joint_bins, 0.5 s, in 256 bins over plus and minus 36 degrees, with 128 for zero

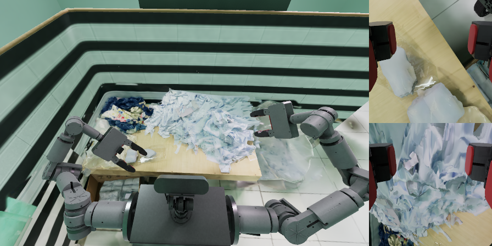R joints 41 33 5 -93 -79 -95 -65, 548 -456 664, 55 16 -82, -79 -21 -57, 106. L joints -138 -43 115 -106 -98 104 78, 361 306 466, -7 -56 -83, -79 54 -30, 106. Camera -113 -12 1471, 63 1 -78, 3 -100 1

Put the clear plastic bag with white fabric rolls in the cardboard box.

128 128 128 128 128 128 128 255 100 79 133 164 181 155 90 255
